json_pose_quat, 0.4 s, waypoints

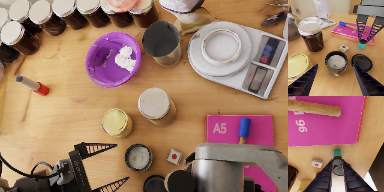R 152 -105 39, 0 20 -98, -100 0 0, 24. L 189 60 64, 44 -83 -35, -88 -47 0, 81. Camera 163 -205 740, 26 30 -92, 9 -95 -28
{"right": {"position": [0.152, -0.105, 0.039], "rotation": [0.073, -0.704, 0.703, 0.072], "gripper": 0.024}, "left": {"position": [0.189, 0.060, 0.064], "rotation": [0.294, 0.704, -0.422, 0.491], "gripper": 0.081}}

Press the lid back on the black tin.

{"right": {"position": [0.151, -0.102, 0.039], "rotation": [0.075, -0.703, 0.703, 0.075], "gripper": 0.035}, "left": {"position": [0.189, 0.059, 0.063], "gripper": 0.082}}
